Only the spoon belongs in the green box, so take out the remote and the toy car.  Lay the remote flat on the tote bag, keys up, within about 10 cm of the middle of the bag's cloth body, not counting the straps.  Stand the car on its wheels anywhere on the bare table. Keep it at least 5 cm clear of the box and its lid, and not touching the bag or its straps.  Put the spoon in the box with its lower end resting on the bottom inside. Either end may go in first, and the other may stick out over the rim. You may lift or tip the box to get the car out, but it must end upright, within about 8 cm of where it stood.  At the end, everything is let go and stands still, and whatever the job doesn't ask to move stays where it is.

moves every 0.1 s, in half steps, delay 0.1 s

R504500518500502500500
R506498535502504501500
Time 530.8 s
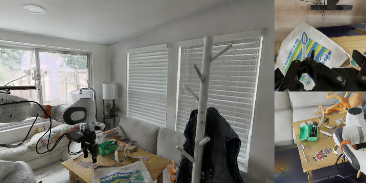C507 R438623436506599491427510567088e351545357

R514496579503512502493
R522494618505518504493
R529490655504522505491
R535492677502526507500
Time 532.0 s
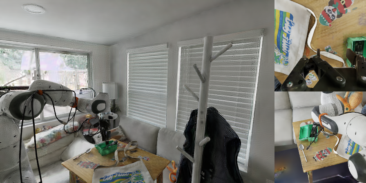C507 R448623498502600499449502586065e387536398

R547510684501522506494
R545510677501522506500
R536508642499518504500
R531504610499516504500
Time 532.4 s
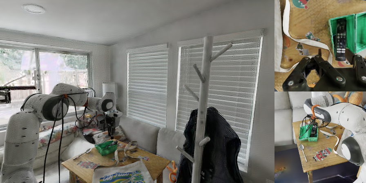C507 R453626523500600502456498590059e400541413

R521498567498512503500
R515490537496508502500
R511486516494506501500
R505484506494504501500
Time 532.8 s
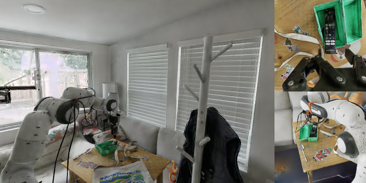C507 R456627531499600503460497591059e406546421

R502488504
R502490504
R502494504
R502498504
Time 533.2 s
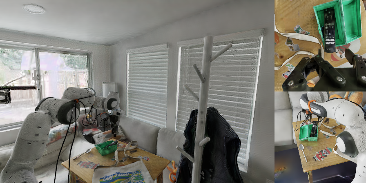C507 R456626531499600501461499592059e407547422

hold
hold
hold
hold
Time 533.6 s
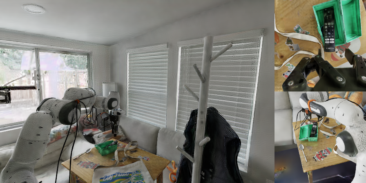C507 R456626532499600500461499592059e408548423

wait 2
R503512500
R507524501
R513552503
R516578505
R518584506
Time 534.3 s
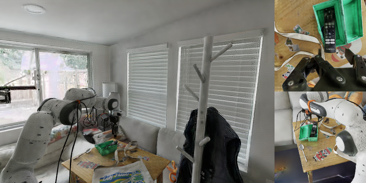C507 R457630532498600499461500592059e409549424

R515582504
R510562500
R507540498
R505522496505500496500
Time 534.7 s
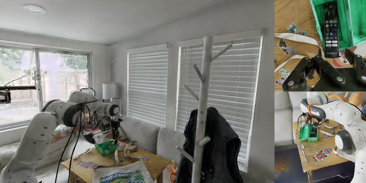C507 R458640533497600498461500592059e411551427

R504512495505500496500
R505508494
R505508494
R503506492504500498460
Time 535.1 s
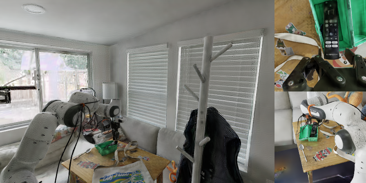C507 R458641533498600499461500592059e411551427

R503506492504500498460
R503504490502500497460
R500500490501500498460
R500496490501500498463
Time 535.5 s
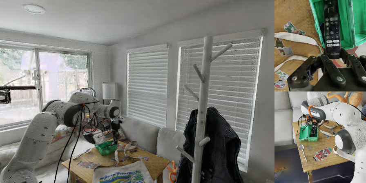C507 R459642533499600501461499592037e411551426

R499496492500500500463
R499498494500500500463
hold
hold
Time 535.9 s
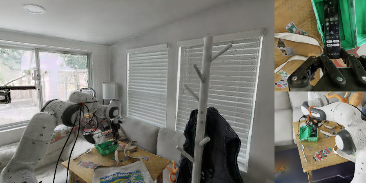C507 R459642532499600501461499592037e410550425

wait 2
R500488503
R502478504
R504444505
R505412506
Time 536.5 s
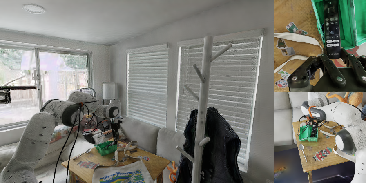C507 R459641532500600501461499592037e410549425

R512388491499498504490
R517374478497498508490
R531402438493498515490
R544434405491496521490
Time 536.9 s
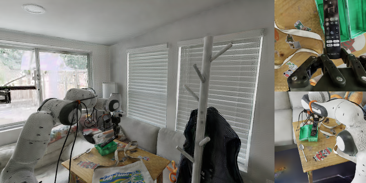C507 R461625529499600500462500592037e409547422

R558470373491496528490
R566494356489496530490
R563508347488496531490
R559512343488496531490
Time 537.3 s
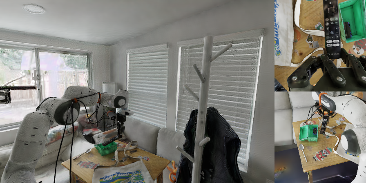C507 R473621508487599495462500593037e410545416

R551522347489496530490
R550530351492496529490
R549546356492496527490
R548556360493496525490
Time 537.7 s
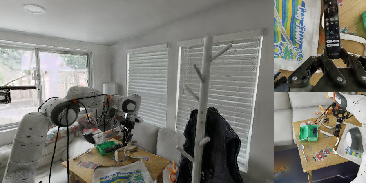C507 R483625484474596489462501593037e414545411

R548566363493496525490
R550570367493496525490
R553570374493496525490
R556570379493496525490
